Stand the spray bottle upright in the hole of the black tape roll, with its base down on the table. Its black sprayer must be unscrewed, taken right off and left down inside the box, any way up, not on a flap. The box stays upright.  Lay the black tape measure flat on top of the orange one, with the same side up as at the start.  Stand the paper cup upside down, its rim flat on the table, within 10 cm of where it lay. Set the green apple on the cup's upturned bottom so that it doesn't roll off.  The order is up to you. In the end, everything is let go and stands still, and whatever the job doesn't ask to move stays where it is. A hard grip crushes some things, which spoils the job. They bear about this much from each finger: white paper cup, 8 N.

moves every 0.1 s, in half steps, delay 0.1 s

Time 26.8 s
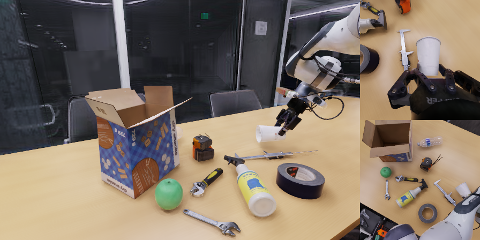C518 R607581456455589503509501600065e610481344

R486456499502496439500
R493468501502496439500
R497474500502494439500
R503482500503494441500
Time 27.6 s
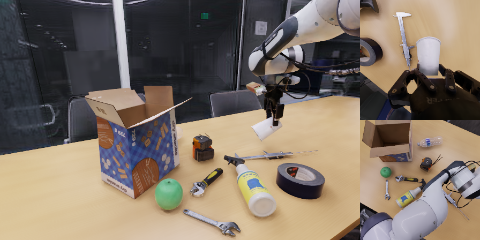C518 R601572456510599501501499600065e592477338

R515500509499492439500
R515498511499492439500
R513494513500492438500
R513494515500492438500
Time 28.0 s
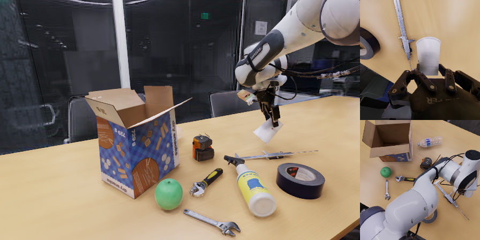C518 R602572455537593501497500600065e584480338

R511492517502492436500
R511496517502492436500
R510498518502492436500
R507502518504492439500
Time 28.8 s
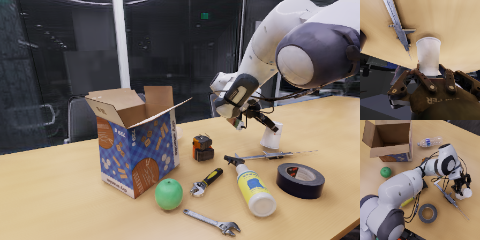C518 R603577455578562504493503600065e568493340

R504492517505494481500
R503492516503496487500
R501494514501496489500
R499496514502496490500
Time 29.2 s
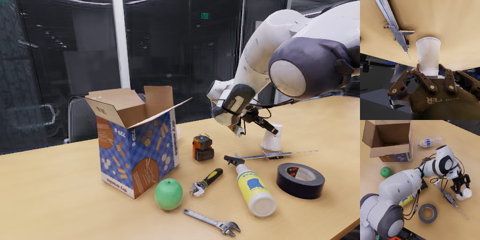C518 R604579455582557505492503600065e565497341

R499494514502496490500
R499492514502496490500
R499490514501496492500
R500490513502496493500
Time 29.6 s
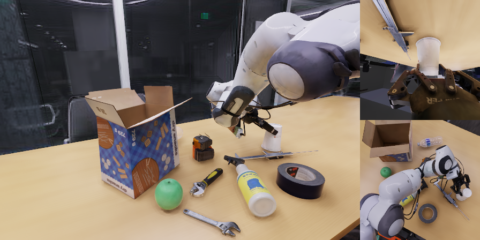C518 R604580455582557505492503600065e565498341

R500488513502496493500
R500488513502496493500
R499488511502496493500
R498492507501496494500
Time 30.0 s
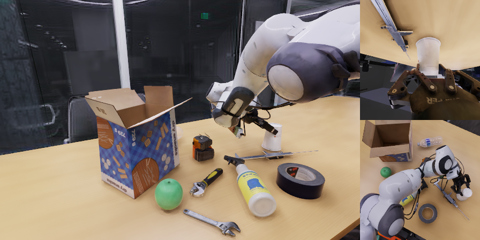C518 R604579456583555506492502600065e564498341

R497494503
R497496500
hold
hold
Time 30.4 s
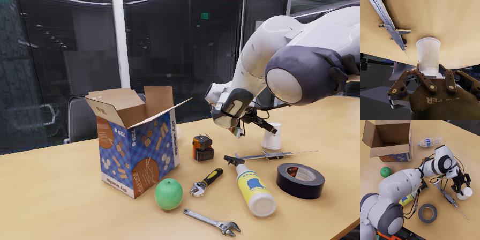C518 R603579457584554507490502600065e564499341

hold
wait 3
R502502499500500500524
R502502499500500500524
R502502499500500500522
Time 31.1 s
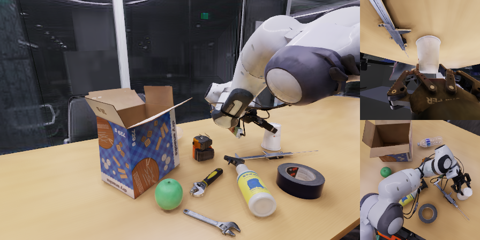C518 R604578457584553507490502600073e564499341

R502502499500500500512
hold
hold
hold
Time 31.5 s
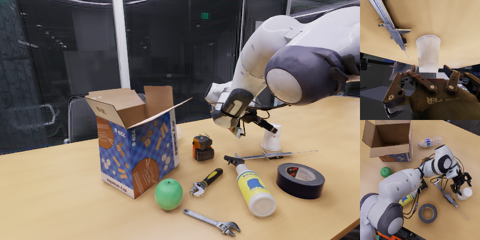C518 R604578457584553507490502599089e563499341

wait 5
R476482499
R453464497
R431454482499494506500
R415450466499488511500
R415452453497486515500
R426466432495482519500
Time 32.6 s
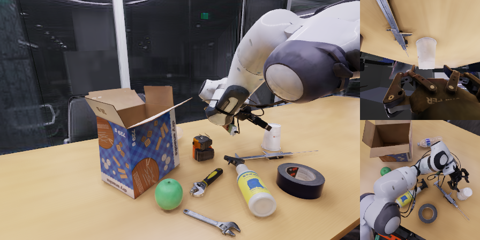C518 R595574456583554511487501599089e562496338

R435480418493478524500
R442494411493476526500
R457500419493480524500
R457504416495480525500
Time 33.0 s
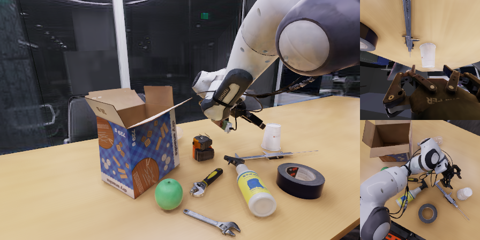C518 R584570448578560518476502597089e562485328

R451504416495478525500
R443506409496474527500
R452502420496480524500
R450502417496478524500
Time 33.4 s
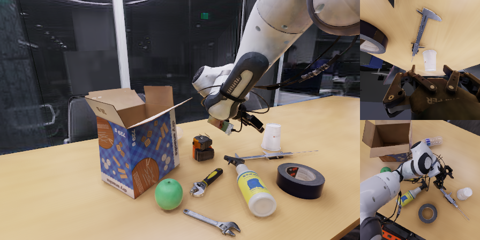C518 R577571438570567524466502594089e566475320

R447500417496478524500
R440502412496474524500
R450500424497480521500
R446498422498478523500
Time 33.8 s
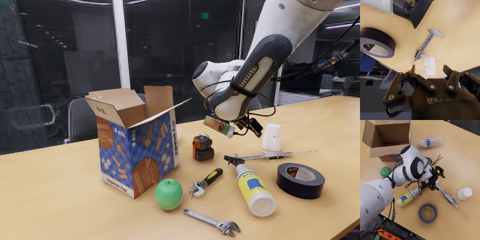C518 R569572428562573531455501589089e573467312

R445496424498476523500
R438496419496474524500
R450494430497480521500
R447494430498478523500
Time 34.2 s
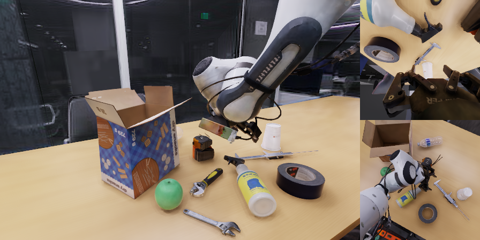C518 R561573419552577536444499583089e580461307

R443492431498478523500
R435494424498474523500
R447492435498480520500
R444492435497480521500
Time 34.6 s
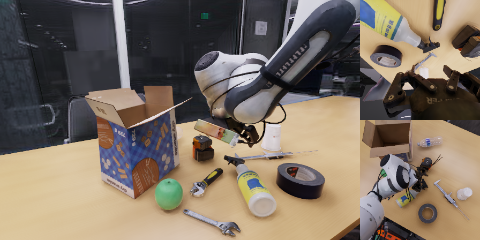C518 R552573410541582541434495575089e588457302

R441492435497480521500
R434492433496476524500
R446492444495480519500
R446492444494482521500
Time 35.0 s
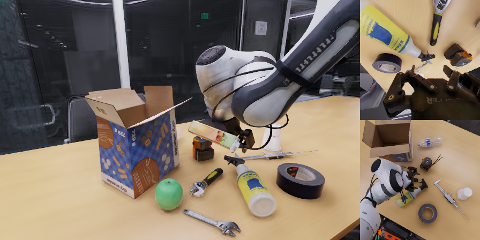C518 R543573401529585543427491568089e594455299

R440492443491480520500
R431492438489478522500
R443492446490482519500
R439494444487484519500
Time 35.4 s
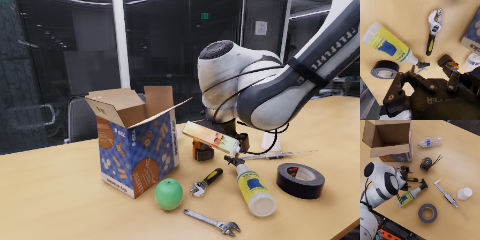C518 R534574393518588544421486560089e597454297

R435496443484482521500
R425498437481480524500
R440496449484484518500
R438496450482486520500
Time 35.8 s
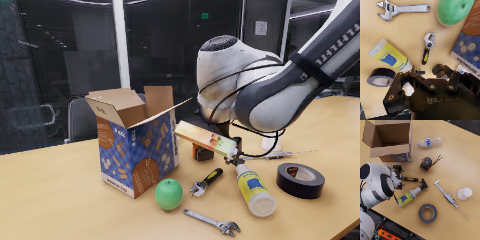C518 R524574385506592539417483554089e599454296

R432498449481484521500
R423498444479482522500
R438498456483486517500
R435502455483486517500
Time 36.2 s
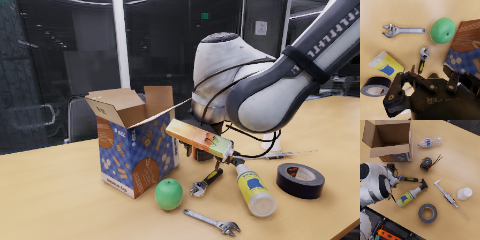C518 R514575377495595531415480548089e598454296

R432504458481486518500
R431508461481486518500
R438508468484488516500
R451506481489492512500
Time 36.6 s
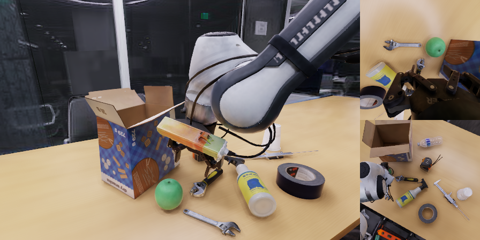C518 R505576369486597521413478544089e596454295

R455506490492494509500
R458504496492496509500
R460504499494496508500
R461502503494496508500
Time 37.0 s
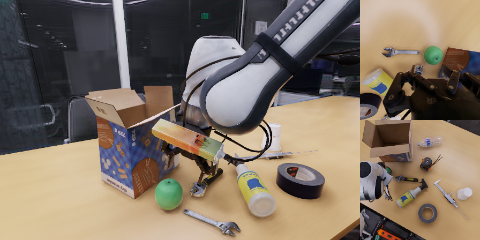C518 R501577365482597515412477542089e594454295

R464502504495498507500
R464502504495498507500
R464502504495498507500
R464500504495498507500
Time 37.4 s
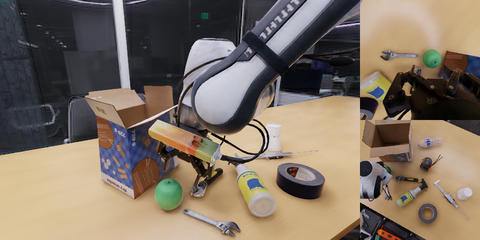C518 R498579363480597512412476541089e591455295

R469498507497498505500
R475496510
R479496512
R482494512
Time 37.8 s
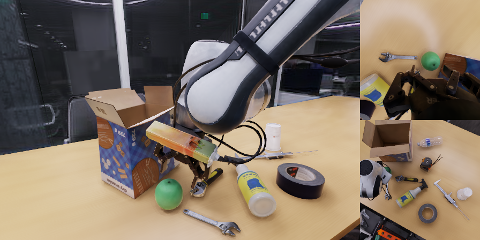C518 R496579362479597510411476540089e590455295

R482494512
R485496510
R491498508
R495500504
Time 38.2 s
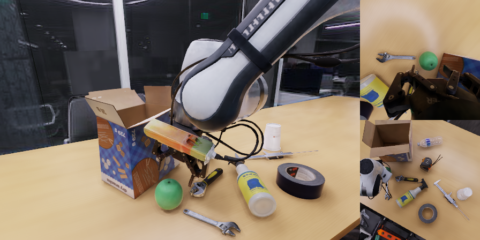C518 R494579364477597510412475540089e589455295

hold
hold
hold
hold
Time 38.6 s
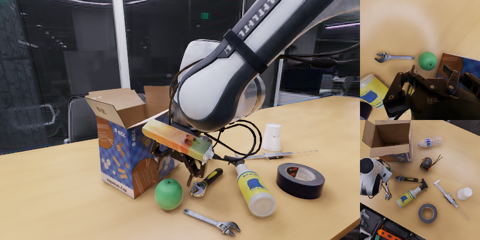C518 R494579364477597510412475540089e587456295

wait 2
R495526504
R485552507
R480574511
R476586515
R477580516
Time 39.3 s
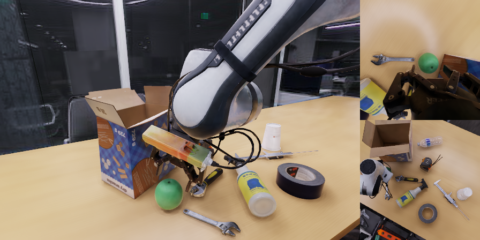C518 R492584364476597509412475540089e583457296

R477568516
R481550515
R485536513
R489520512503500500460
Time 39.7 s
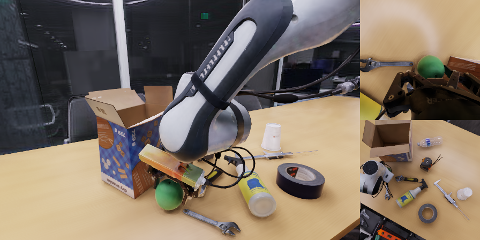C518 R490595365477597509412475540089e574461298

R492508509503500500460
R495502507503500500460
R495500504501500502460
R497502503501500502460
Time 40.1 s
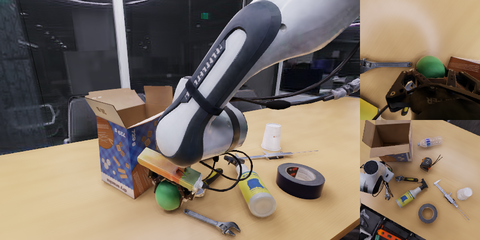C518 R489596366477597510412475540076e571462299

R497502503501500502460
R498502501500500500460
hold
hold
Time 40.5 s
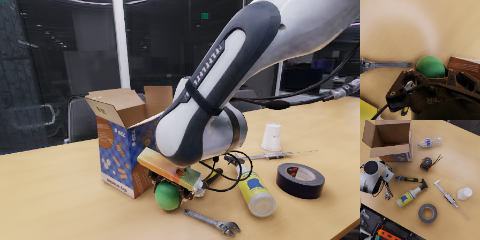C518 R489596366477597510412475540076e572462299

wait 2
R512482505
R523462509
R551454518
R576448526
R598448525
R589458510
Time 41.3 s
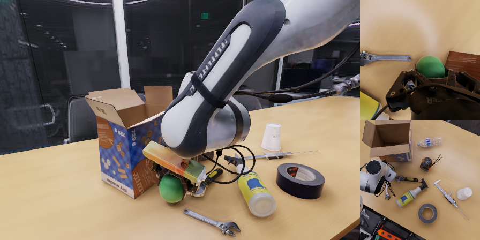C518 R493593371477597512413474541076e574461299

R590460506
R592462505
R599462509
R585468505
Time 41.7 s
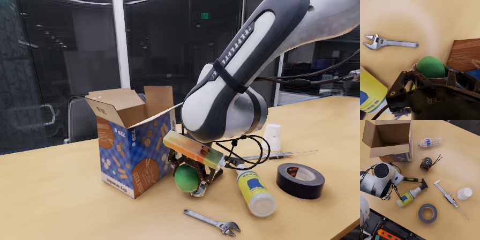C518 R504589377477597512413474541076e582458300

R584466508
R587464511
R592462517
R579466510
